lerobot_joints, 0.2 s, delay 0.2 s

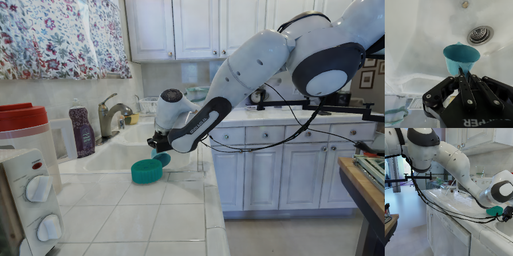R joints 23 77 -43 -68 14 161 51, 849 -137 1, 45 -48 -75, 71 70 -3, 8. Camera 425 588 305, 33 -91 -25, -94 -33 -4
{"j1.pos": 22.7, "j2.pos": 77.1, "j3.pos": -43.1, "j4.pos": -67.7, "j5.pos": 13.9, "j6.pos": 161.2, "j7.pos": 50.8, "grip.pos": 10}

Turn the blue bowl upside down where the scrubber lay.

{"j1.pos": 44.3, "j2.pos": 68.3, "j3.pos": -58.6, "j4.pos": -90.8, "j5.pos": 14.3, "j6.pos": 163.7, "j7.pos": 59.8, "grip.pos": 0}
